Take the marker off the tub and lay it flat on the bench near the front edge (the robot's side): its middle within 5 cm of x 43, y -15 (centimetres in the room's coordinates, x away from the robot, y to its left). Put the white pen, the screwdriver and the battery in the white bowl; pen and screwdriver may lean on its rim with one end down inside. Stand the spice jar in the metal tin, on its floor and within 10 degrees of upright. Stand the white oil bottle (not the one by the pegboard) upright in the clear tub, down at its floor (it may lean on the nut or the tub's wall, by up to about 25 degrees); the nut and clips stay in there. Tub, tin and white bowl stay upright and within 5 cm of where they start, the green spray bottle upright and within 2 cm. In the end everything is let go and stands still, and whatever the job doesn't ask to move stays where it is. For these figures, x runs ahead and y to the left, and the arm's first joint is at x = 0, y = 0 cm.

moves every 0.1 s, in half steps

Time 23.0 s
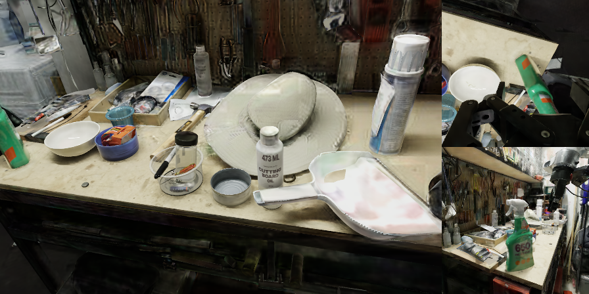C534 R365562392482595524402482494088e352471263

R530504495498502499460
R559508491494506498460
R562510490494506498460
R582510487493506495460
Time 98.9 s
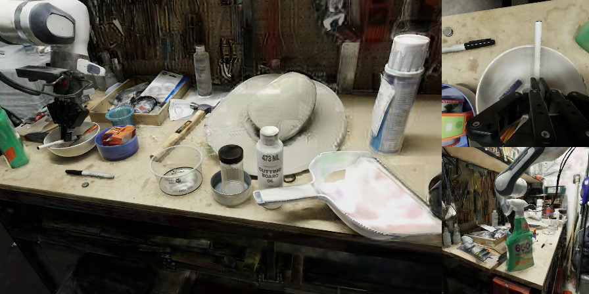C534 R388604422480588458409499541007e366485351

R496492499
R497494497
R498494495
R498496495
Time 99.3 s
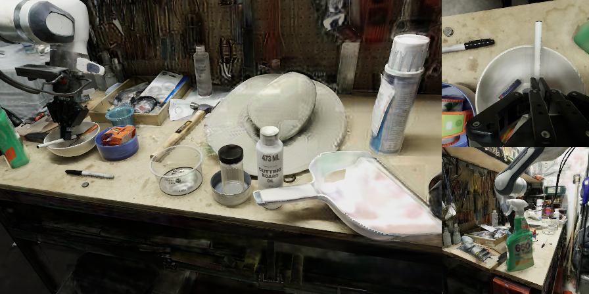C534 R388603422480588458409499541007e365485351

R499498497
R499498497
hold
hold
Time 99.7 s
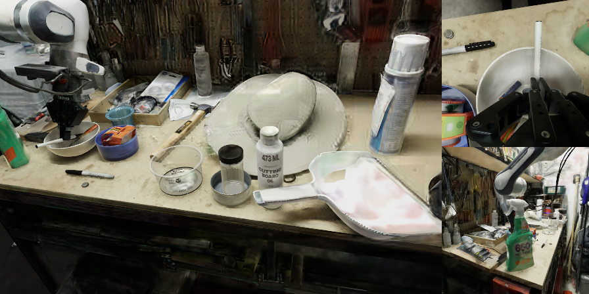C534 R387603421480588457409499541007e365485351

hold
hold
R500500500500500500514
R500500500500500500513
R500500500500500500512
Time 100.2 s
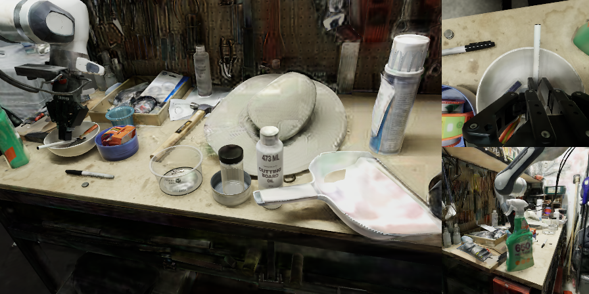C534 R387603421480588457409499541018e365485351

R500500500500500500505
hold
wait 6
R507472514503500499500
R516444526505500498500
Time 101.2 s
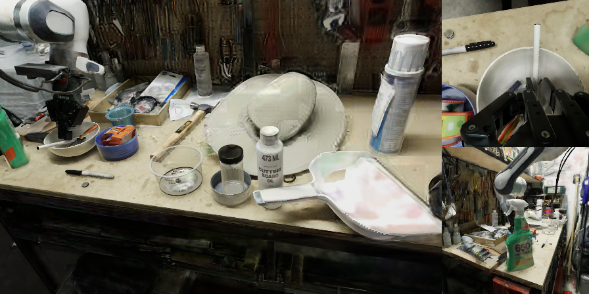C534 R388602422480588457409499541020e365485350

R545414527510500495500
R571394522515500495500
R589412498515498495538
R593438477512498496538
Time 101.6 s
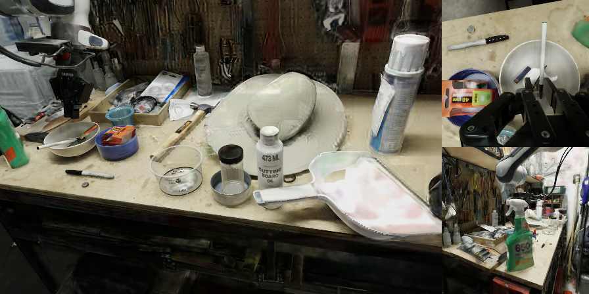C534 R395589425483591462409500542022e366482347

R590464462510496497535
R563488467506494500526
R558496463506494500518
R561498460508494501509
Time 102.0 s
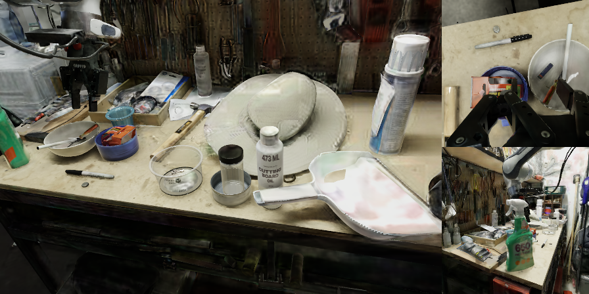C534 R409583420484592465410500543057e368479342

R571496455511494500500
R559498465511494500500
R563498465512494498500
R565498466512494496500
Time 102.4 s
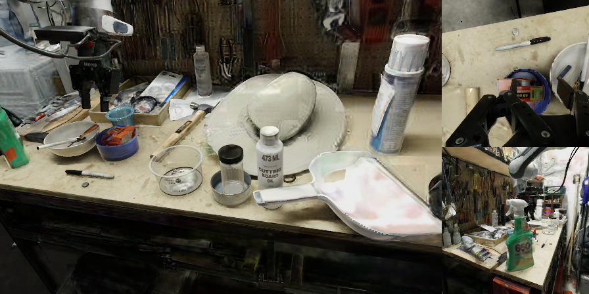C534 R418581415484593467410500543058e370478339

R576498461515492495500
R561500470514492497500
R564498467514494497500
R567498466514494497500
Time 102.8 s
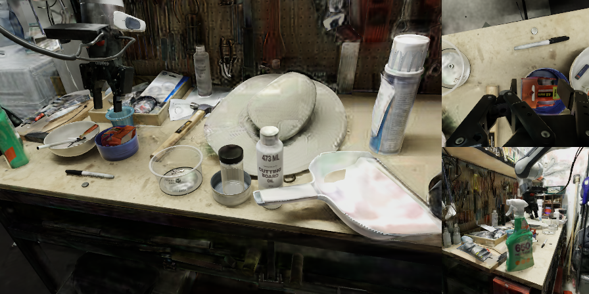C534 R429579409486594470410500543058e372476336

R577496462514494497500
R561500470512492496500
R564500467512492496500
R568498469512492496500
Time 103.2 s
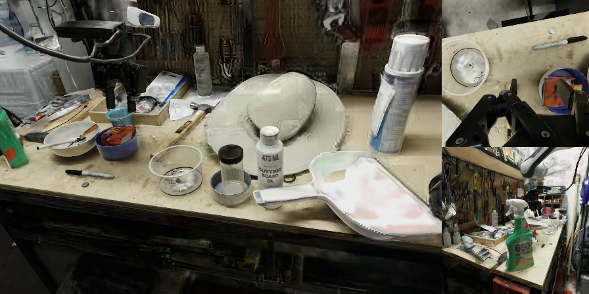C534 R438577403487595473409499542058e373475333

R579496464513492494500
R565500472512494496500
R567498471512494496500
R570496470512494496500
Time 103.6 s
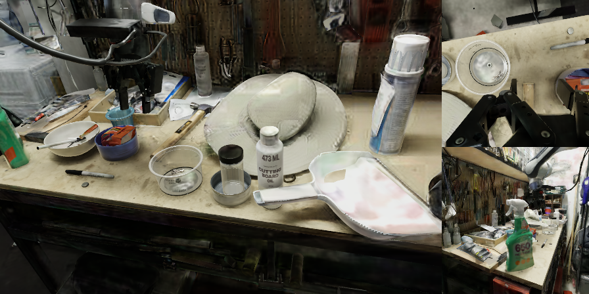C534 R449575397488596476409499542058e375475331

R582494468513492494500
R567496477512492496500
R572494477513494494500
R575494478513494494500
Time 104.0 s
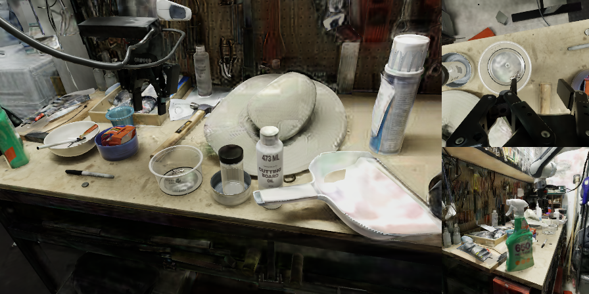C534 R459573391490597479409500542058e377475329

R585492475515494495500
R571496483512494496500
R576496483514494497500
R579498484514494497500
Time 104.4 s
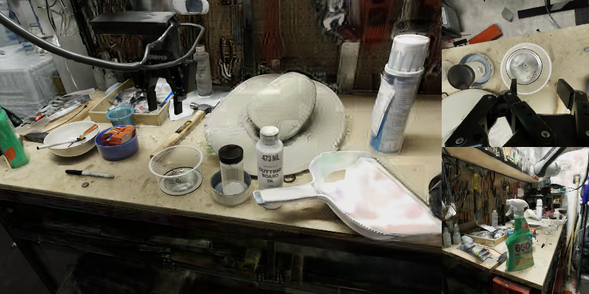C534 R468570384492598482409500541058e379475327

R590498484515494495500
R576504491514494497500
R581506491514494497500
R586506489514494497500
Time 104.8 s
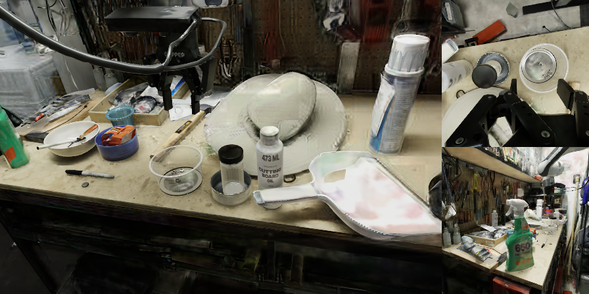C534 R478568379493599486409500541058e382475326

R596504484515494495500
R583506492512494496500
R588504490512494496500
R591504488512494496500
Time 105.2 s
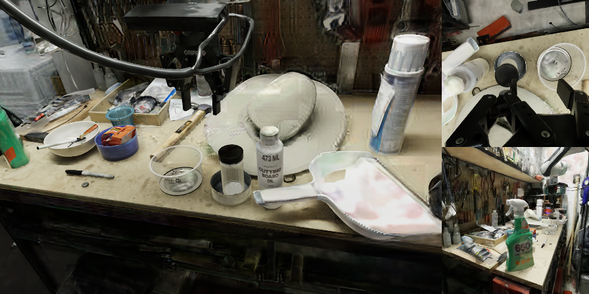C534 R488566373495599489408500540058e386477326

R599502483515494495500
R584504490512496496500
R585504486512496496500
R584504490512494496500
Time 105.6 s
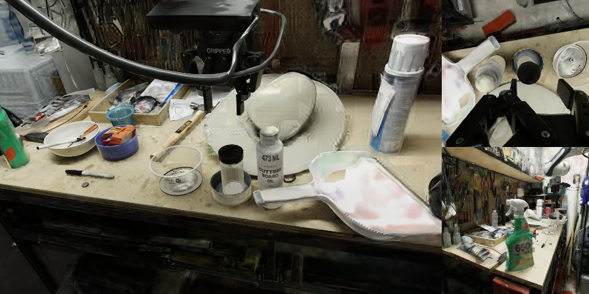C534 R498564368497600493409500540058e390480327

R582502489512494498500
R577504490510494497500
R562506495509494499500
R552508499506494500500
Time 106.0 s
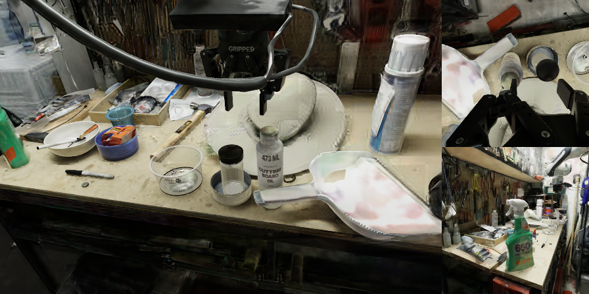C534 R507563364499600496408500540058e395483327

R544508502506494500500
R539508505506494500500
R536508506506494500500
R535510505506494500500
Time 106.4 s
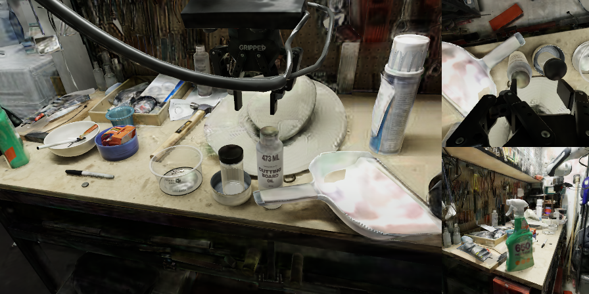C534 R511562363499600497408501540058e397485327

R533510504506494500500
R533510504506494500500
R528510505506494500500
R522512509506494500500
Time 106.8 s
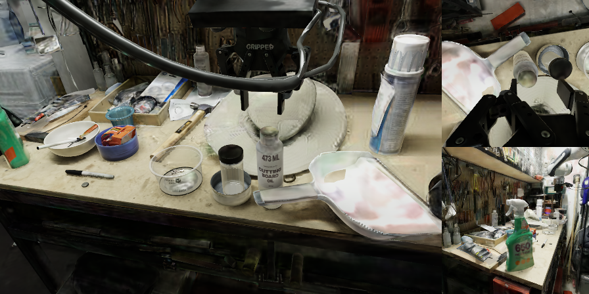C534 R513562362500600497408501540058e399486327

R519512512506496502500
R516512513506496502500
R515512512506496502500
R515514512506496500500
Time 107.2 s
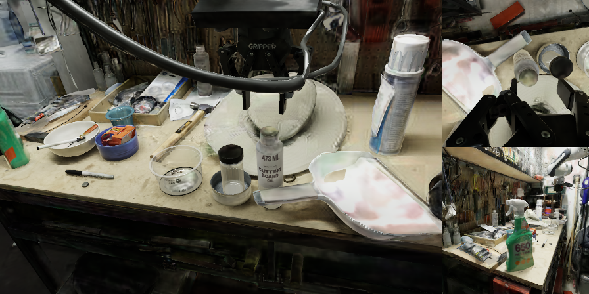C534 R514562362499600498408500539058e400487327

R513514510504496501500
R510510506
R507504503
hold
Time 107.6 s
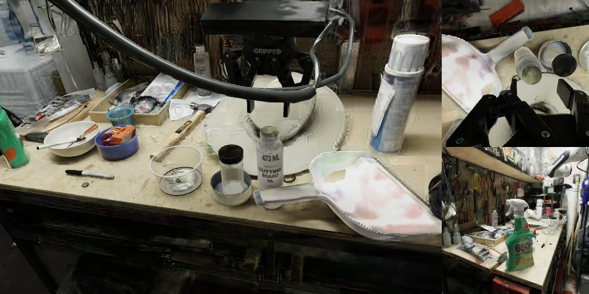C534 R516564363499600500407499538058e401488328

R498496499
R496496499
R496496499
R496498499
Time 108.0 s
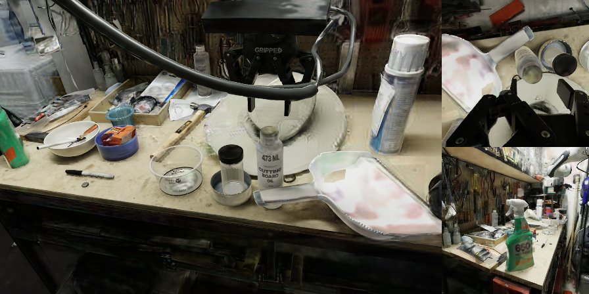C534 R516563363499600499407499538058e401489328

R496498499
R496500499
R496500500
R496500500
R496500500
R498522499
R500538500
R500546500
R506552502
R509550506
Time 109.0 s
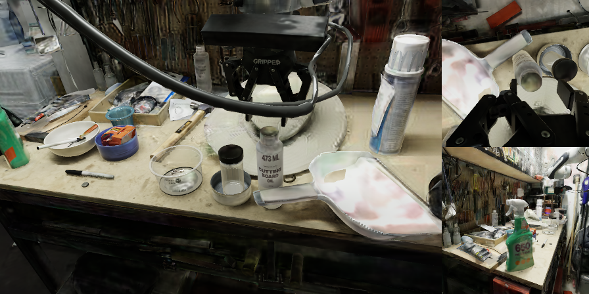C534 R515568362497600499408497538058e402489328

R510546506502498494500
R510540508502498494500
R509534510502498494500
R509526510502498494500
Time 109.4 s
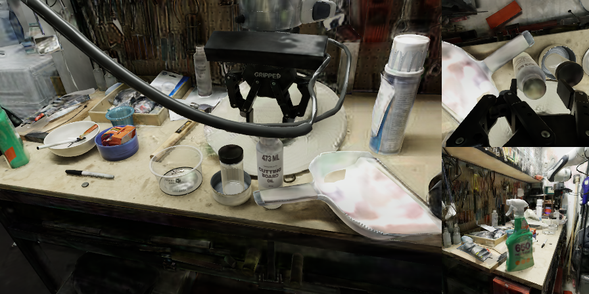C534 R515573362496600499408497538058e402490329

R509524510502498494500
R509526510502500494500
R509528510502500494500
R509526510502500494500
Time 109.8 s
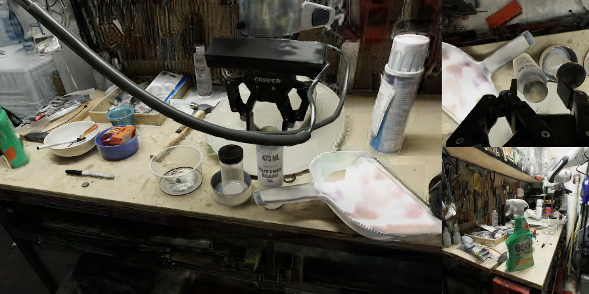C534 R515574362497600499408497538058e402490329

R509520510502498494500
R511516511502498494500
R511512511502498494500
R511512511502500494500
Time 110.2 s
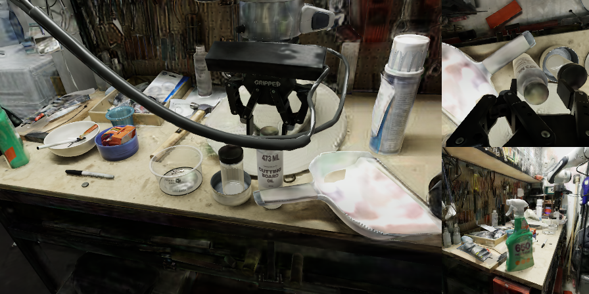C534 R515576362497600499408497538058e402490329

R511512511502500494500
R507510509
R504508506
R501504503
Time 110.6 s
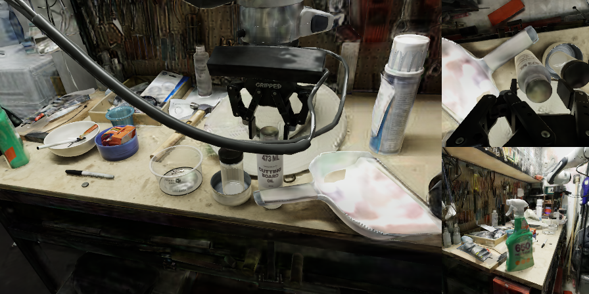C534 R516577363499600500407499538058e403490329

hold
hold
hold
hold
R498498499500500500460
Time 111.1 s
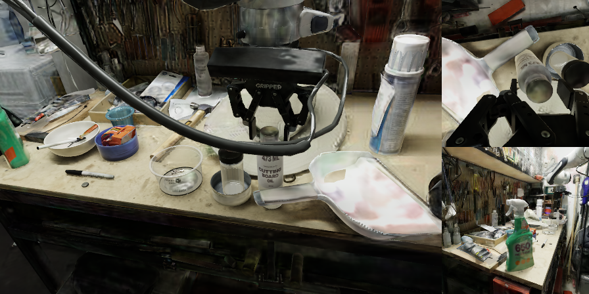C534 R516577363499600500407499538057e402490329

R498498499500500500460
R498498499500500500460
R498498499500500500460
R498498499500500500463
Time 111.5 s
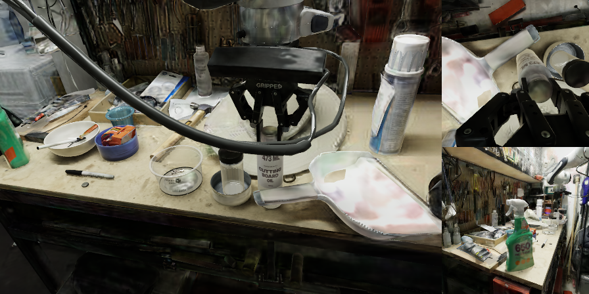C534 R516577363499600500407500538033e402490329

R496498499500500500467
R496498499500500500467
R496498499500500500467
hold
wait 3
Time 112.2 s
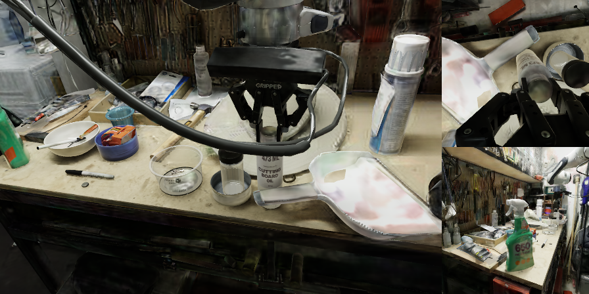C534 R516577363499600500407499538033e402490329

R498466499
R500434500
R500388500499498502490
R498350499499494504490
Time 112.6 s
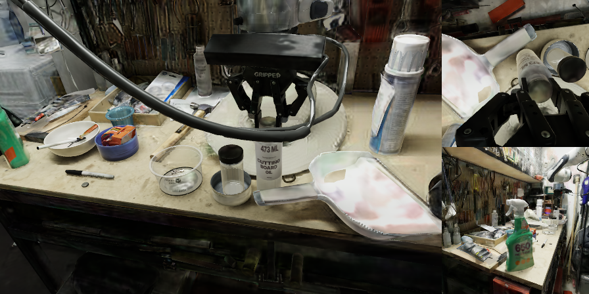C534 R516570364499600502407499537033e401489328

R500328496497482507490
R504322491496470509490
R489344500495456513490
R475370514495450513490
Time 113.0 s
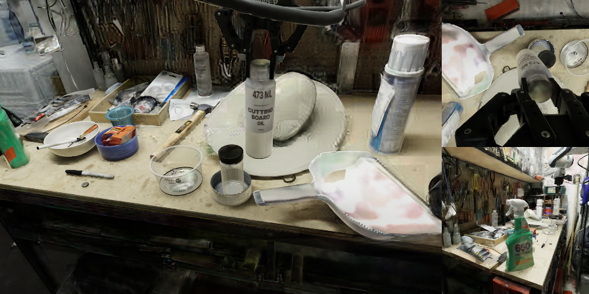C534 R512544364494600503403494525033e402488325

R460426531493452512490
R448470544492456510490
R438500549492460510490
R453508533491472507490
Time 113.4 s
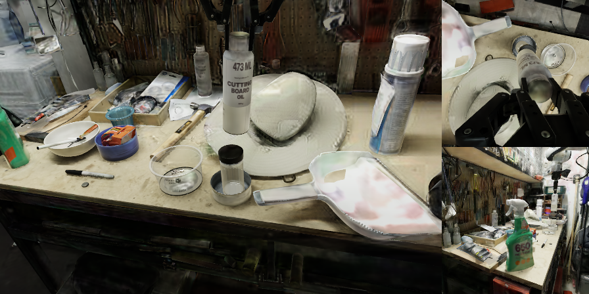C534 R504538372489599501401489505033e402488326

R441508529493474508490
R430504524494472509490
R416502527494470509490
R429498517495476507490
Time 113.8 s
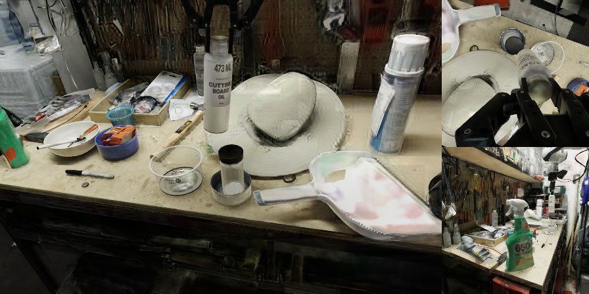C534 R495540379485599499401485493033e398486328

R427504521495476507490
R427514521498474506490
R425522526498472506490
R435544524497474503490
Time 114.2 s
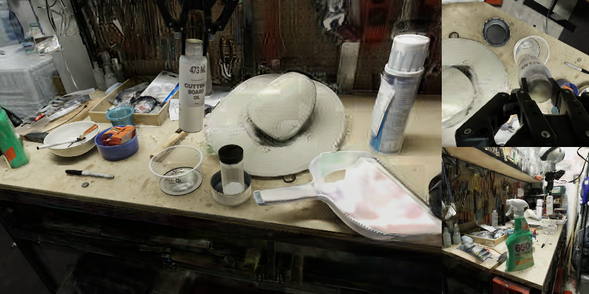C534 R484543384481598497403481482033e393482328

R445560519497478501490
R462562509497482501490
R479572498498488499490
R493578491499492497490
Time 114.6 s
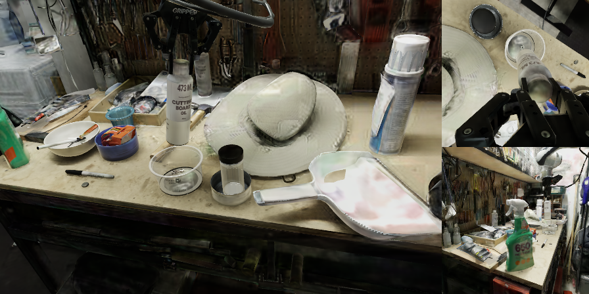C534 R477553388479598495405479475033e389480329

R501562487499494497490
R503564486499496497490
R504558489499496497490
R507556492500496496490
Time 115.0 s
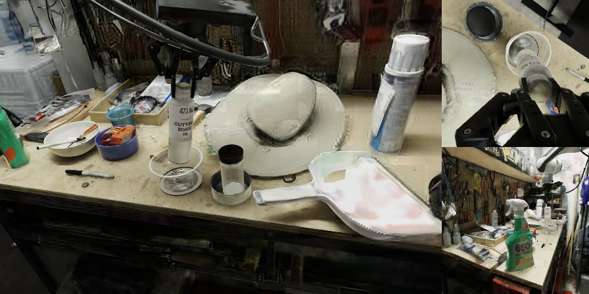C534 R477564387479598495406478475033e389480329

R509538495500496496490
R508532497
R510526497
R512526496
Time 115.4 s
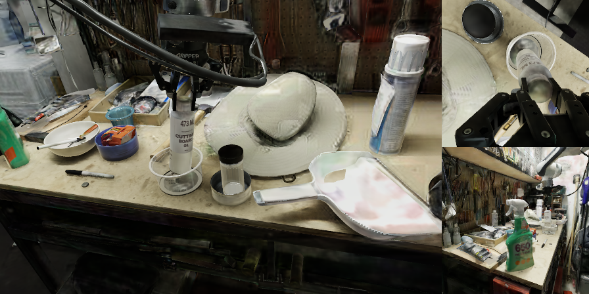C534 R476570387479598495406479475033e389480329

R512524496
R514520497
R515518500
R515516500
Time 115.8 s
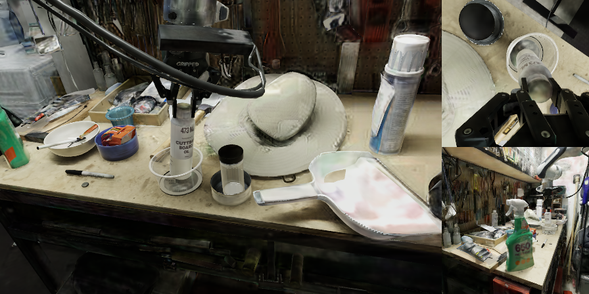C534 R476574386480598495406479475033e389480329

R517518500
R517518500
R517512500
R518508503
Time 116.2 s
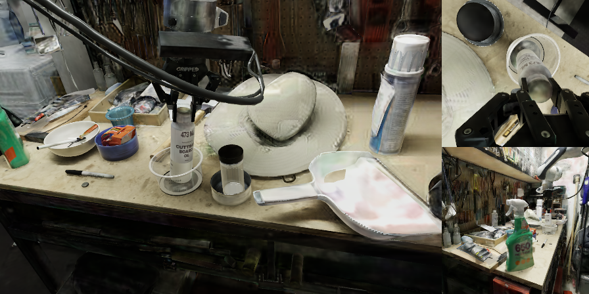C534 R475576386480598495406479475033e389480329

R518504503
R518504503
R518504503
R518504503
R518504503
R516502502
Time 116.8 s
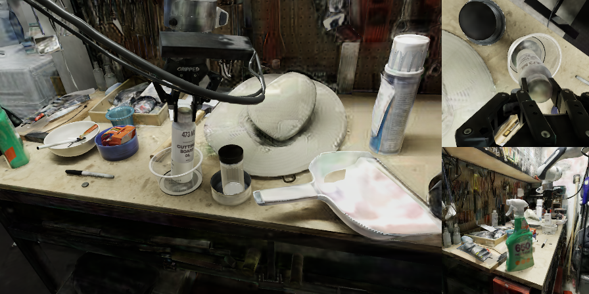C534 R476576386480598495406480474033e389480329

R514502501
R513502499
R510502497
R503500497
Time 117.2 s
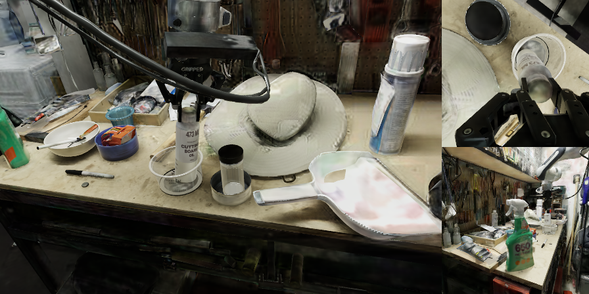C534 R478576387481598495406481473033e390481330

hold
R497498497
R497498497
R497498497
R497498497
R497498497
R497498497
R497498497
R497498497
R496498499497500501529
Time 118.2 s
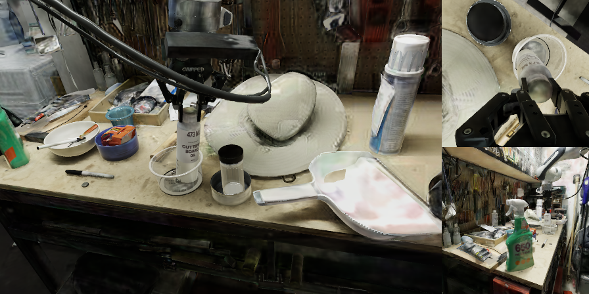C534 R478576387481598495406481473033e390481330

R496498499497500501529
R496498499497500501529
R497500501500500500522
R497500501500500500514
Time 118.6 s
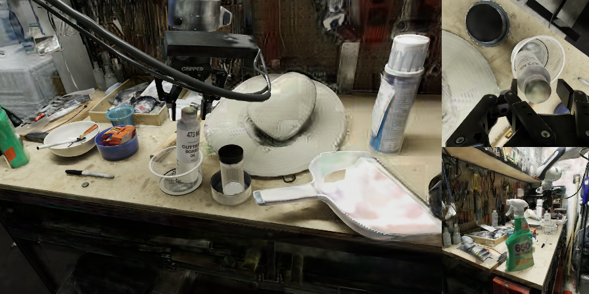C534 R478576386481598494406480473059e390481330

R499502502500500500505
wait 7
R504480501
R507458503
R514426503
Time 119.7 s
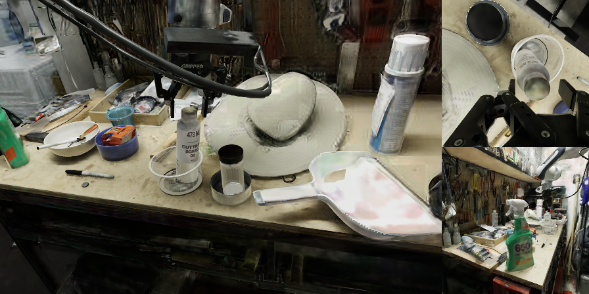C534 R478574387481598493406480473062e390481330

R517402505
R518406503
R516420502
R513450501
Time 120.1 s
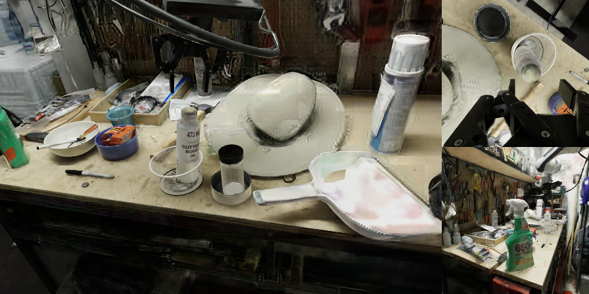C534 R480561388481598494406480472062e390481330

R509476499
R505492498
R505500498
R505502498
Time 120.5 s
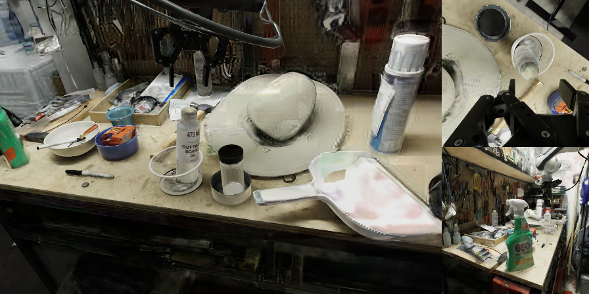C534 R480559388481598494406480472062e390482330

R505500498
R505498498
hold
hold
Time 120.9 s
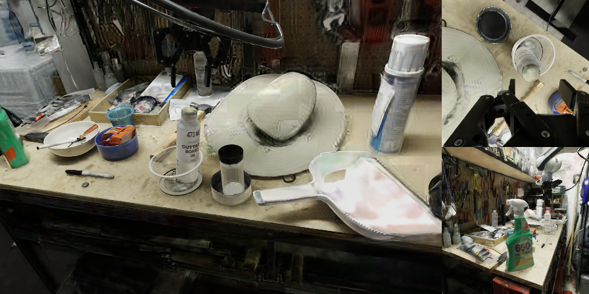C534 R481559387481598493406480473062e391482330

hold
R497500503
R497500503
hold
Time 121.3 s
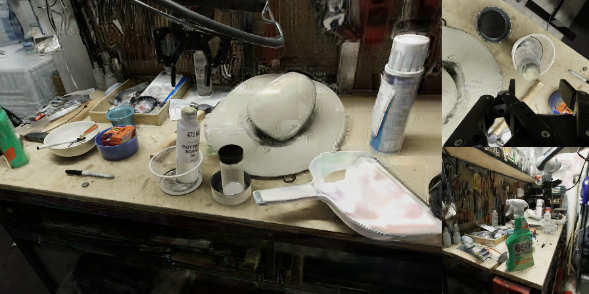C534 R481559387481598494406480473062e391482330

hold
hold
hold
hold
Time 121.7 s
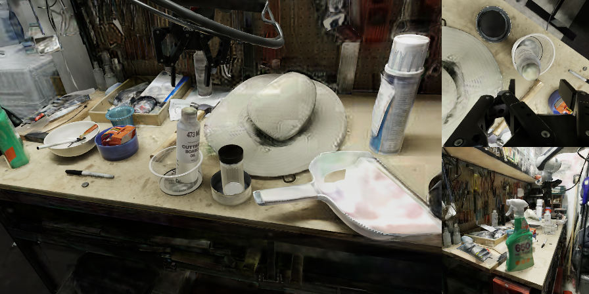C534 R481559387481598494406480473062e391482330

hold
hold
hold
hold
